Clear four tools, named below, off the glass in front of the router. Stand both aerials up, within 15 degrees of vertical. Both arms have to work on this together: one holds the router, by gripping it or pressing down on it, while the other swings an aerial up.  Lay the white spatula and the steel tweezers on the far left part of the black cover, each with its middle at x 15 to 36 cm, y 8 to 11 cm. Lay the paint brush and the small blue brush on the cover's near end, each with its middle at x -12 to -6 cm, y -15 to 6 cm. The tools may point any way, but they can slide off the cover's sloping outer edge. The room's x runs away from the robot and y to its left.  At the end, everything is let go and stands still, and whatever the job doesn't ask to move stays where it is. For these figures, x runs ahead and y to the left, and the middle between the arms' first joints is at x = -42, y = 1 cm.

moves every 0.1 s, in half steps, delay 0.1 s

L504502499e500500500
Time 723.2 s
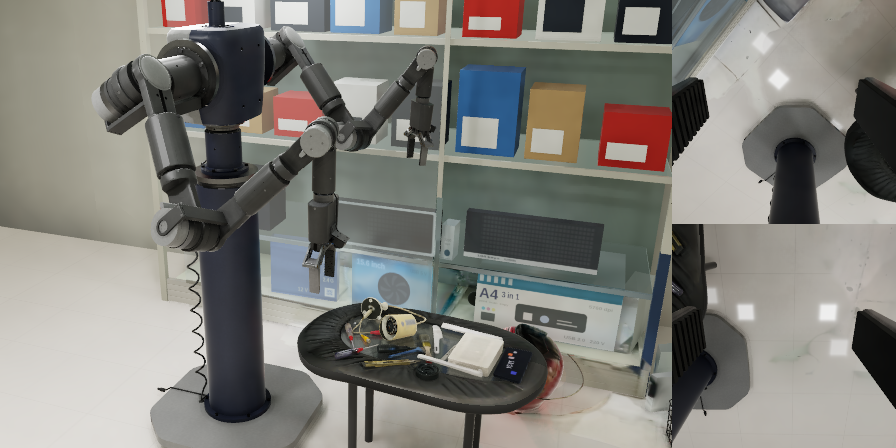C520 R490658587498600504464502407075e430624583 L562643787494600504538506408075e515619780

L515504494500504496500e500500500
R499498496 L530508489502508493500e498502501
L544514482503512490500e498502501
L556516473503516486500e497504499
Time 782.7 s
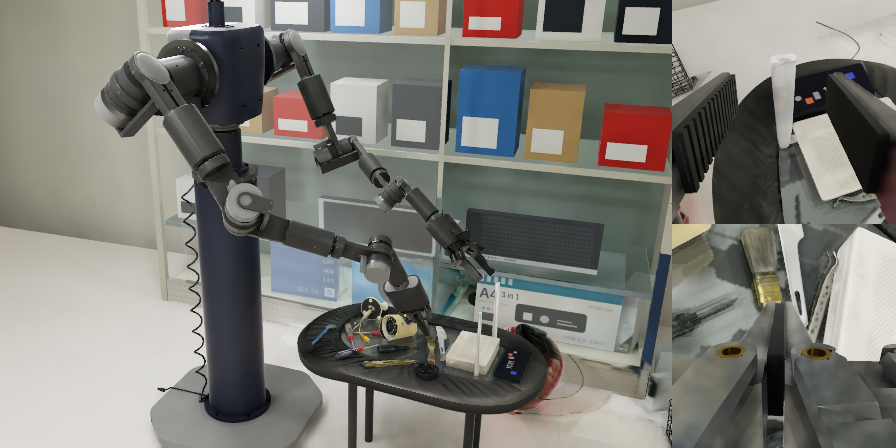C520 R557718648539584536591468474000e446622603 L598687668560557444432500427049e510630789

R501484497
R501496497
hold
hold
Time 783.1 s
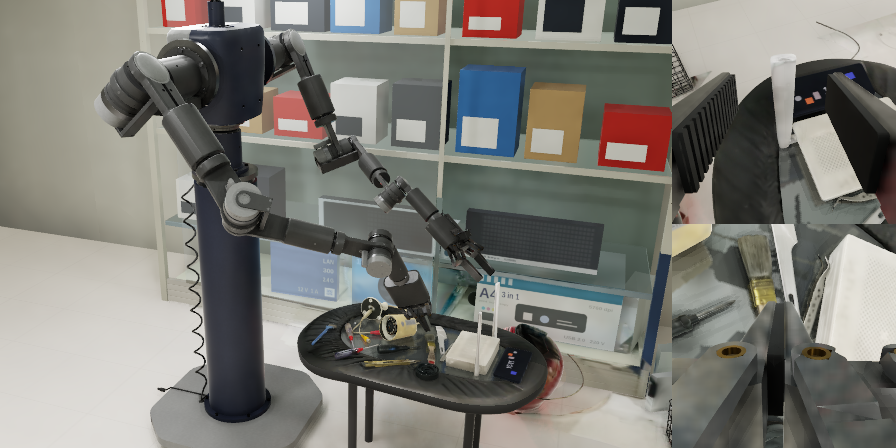C520 R557714648540584536591468474000e446621601 L598687668560557444432500427049e510630789

R504506500498502501540
R507512502496504501540
R505514502497504503538
R506512504497504503518
R508510504497504503506
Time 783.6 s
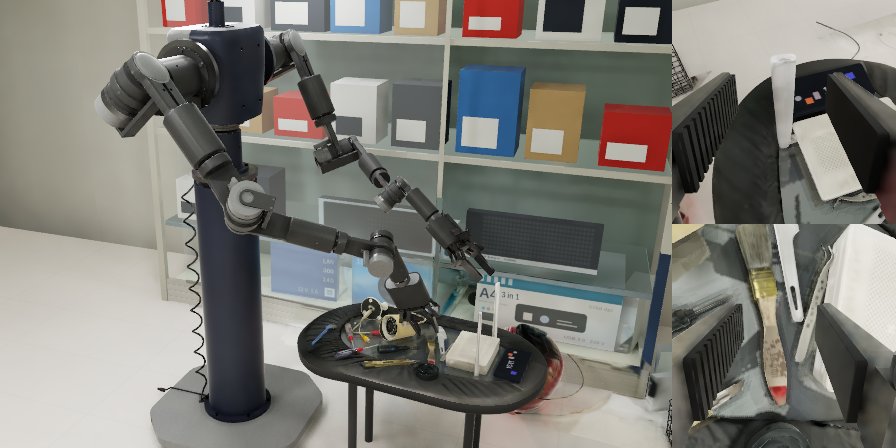C520 R557717647539586533591469473040e447621603 L598687668560557444432500427049e510630789

R505508502
R505508502499502503500
R503508503497504503500
R506506504
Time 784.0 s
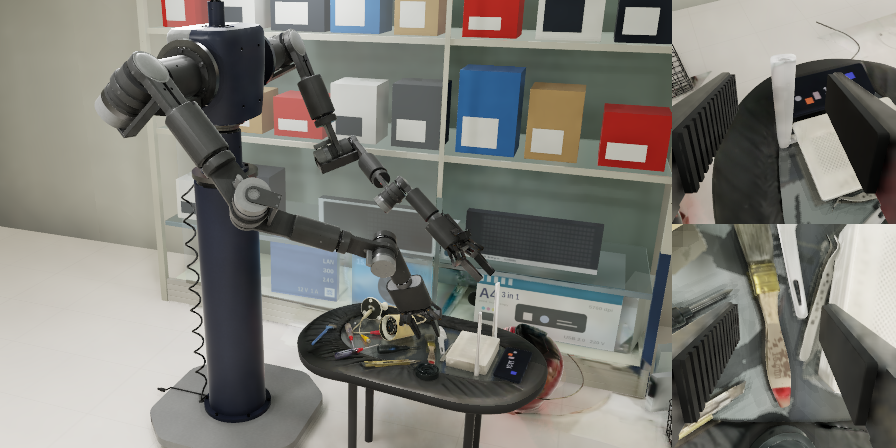C520 R558719648538588530591471472044e450620606 L598687668560557444432500427049e510630789

R505504502
R503504501499502503500
R503504501
R503502503
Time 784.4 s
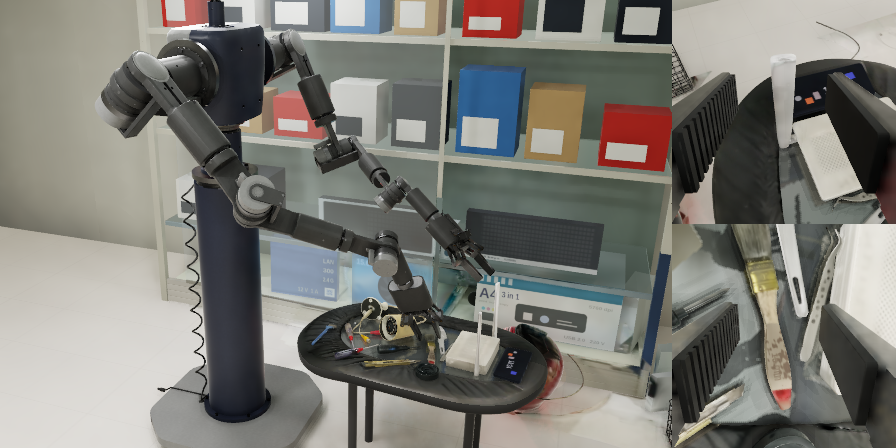C520 R559721648537588529591471471044e451619608 L598687668560557444432500427049e510630789

R503504501500502500500
R503504501
R503504501498502501500
R503504501
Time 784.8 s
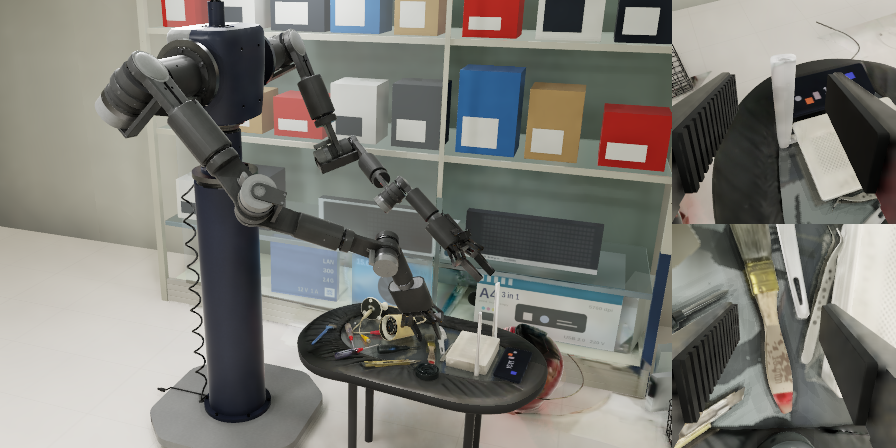C520 R559722648537589528591472470044e452619609 L598687668560557444432500427049e510630789

R501504502499502503500
R503504501
R505502502
R503502501
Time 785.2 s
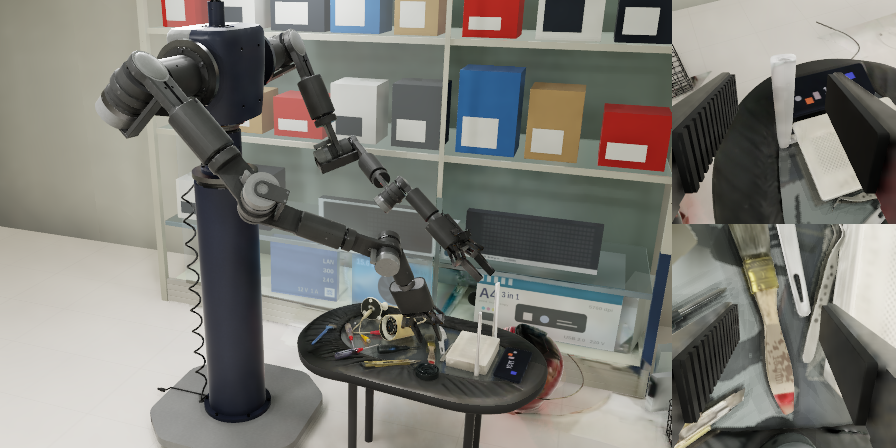C520 R559723648536589526591473469044e454618611 L598687668560557444432500427049e510630789

R503504501498502501500
R503504501
hold
hold
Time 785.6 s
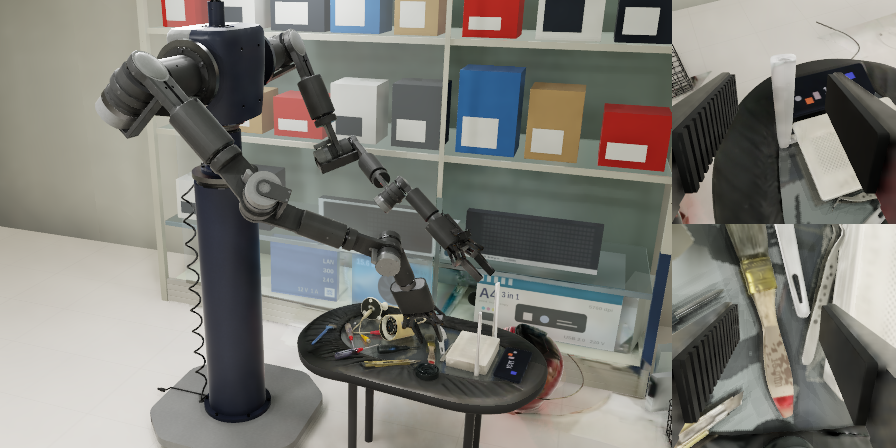C520 R560724648536590526591473468044e454618612 L598687668560557444432500427049e510630789

hold
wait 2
R500514500500500500487
R500526500500500500487
R499528503501502502491
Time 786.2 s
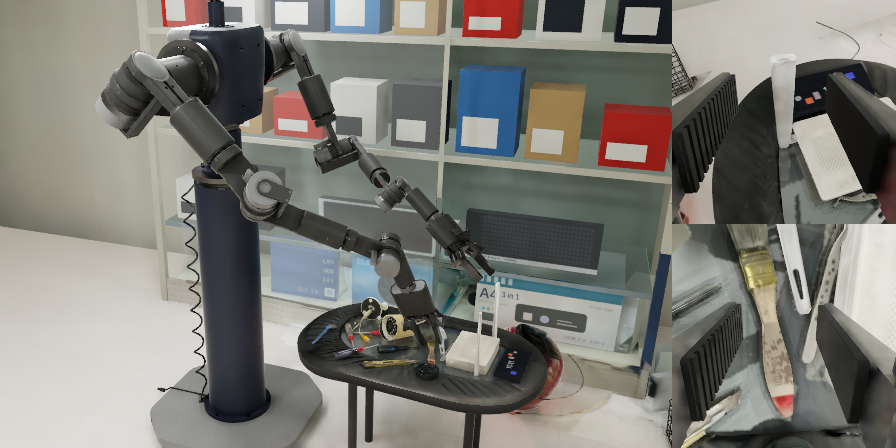C520 R560726647536590525591472469035e455618613 L598687668560557444432500427049e510630789

R500520504
R500516504
R501518502
R496516501
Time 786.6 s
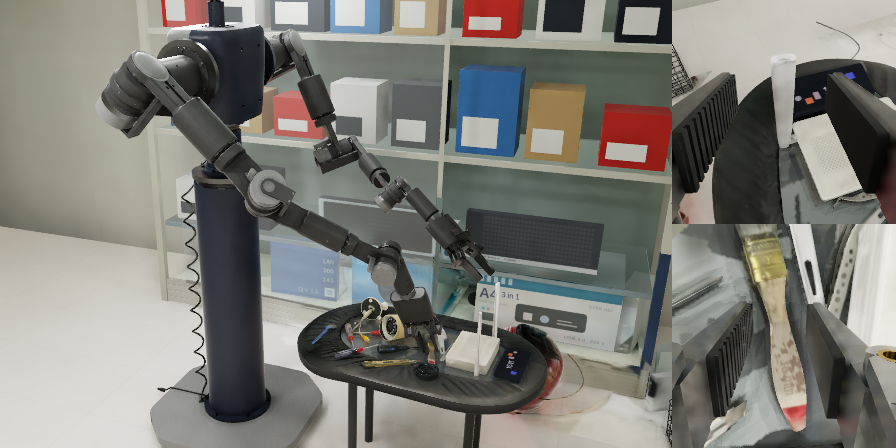C520 R560730648536590525591473469030e457617617 L598687668560557444432500427049e510630789

R500500500
hold
hold
hold
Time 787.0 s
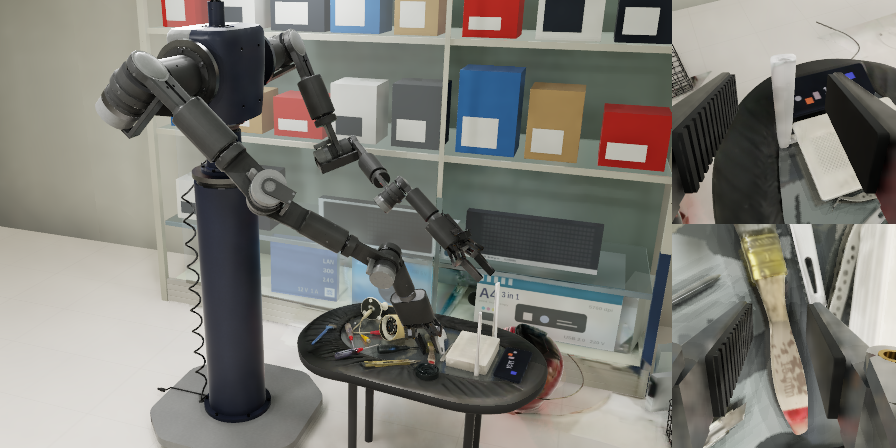C520 R560731648536590525591473468030e457616618 L598687668560557444432500427049e510630789

hold
R505500502503500501500
R510500503505502502500
R506500504
R501500504
R496504501
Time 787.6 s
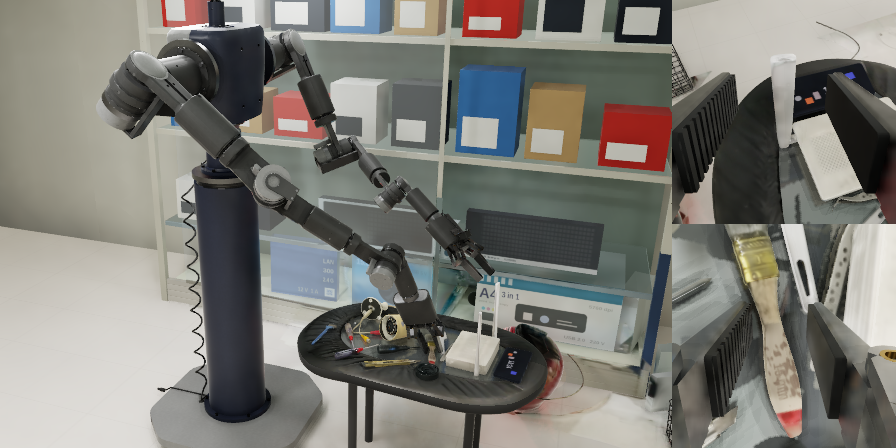C520 R561731648535590526591474467030e460613621 L598687668560557444432500427049e510630789

R496504500
R496504500500500500479
R497502499500500500479
R498502501500500500487
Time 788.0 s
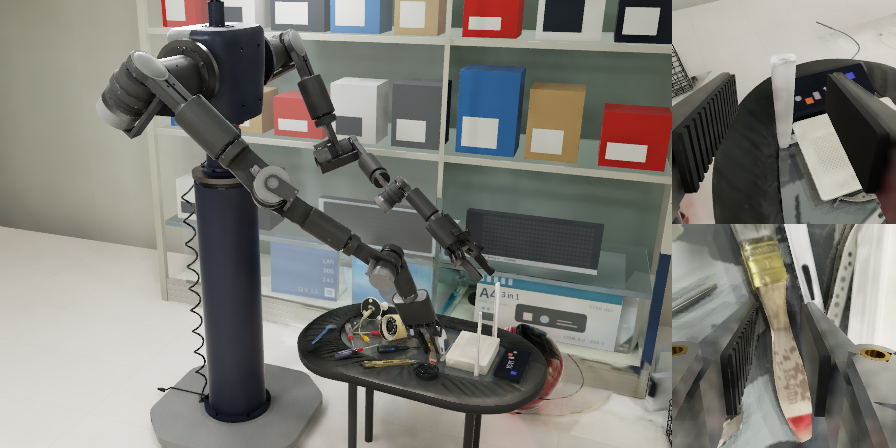C520 R561731649536589527591474467019e460614621 L598687668560557444432500427049e510630789

R499502498500500500495
hold
hold
hold
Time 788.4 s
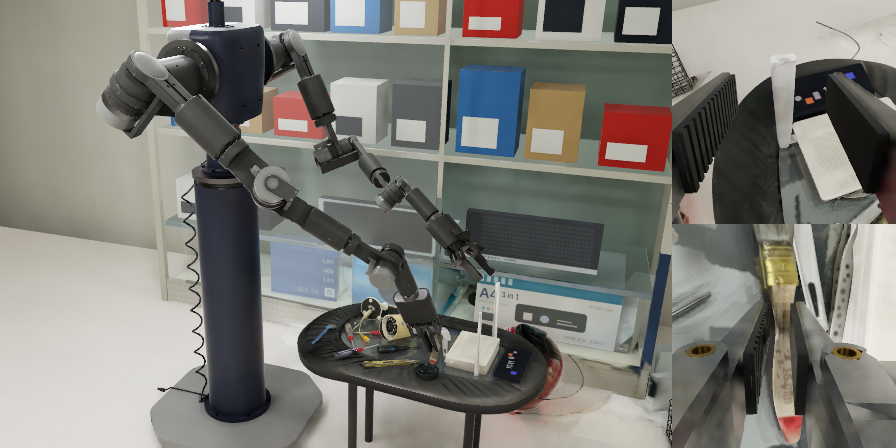C520 R562730649536589528590474466011e460614621 L598687668560557444432500427049e510630789

R498492501
R498484501
R499480496
R501474497
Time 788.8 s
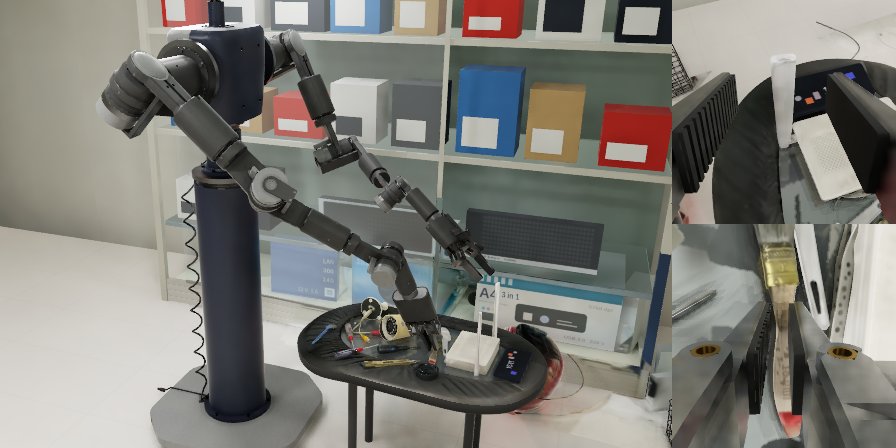C520 R561729649536589527590474466010e458615618 L598687668560557444432500427049e510630789

R501472497
R499472498
R499476498
R500476496
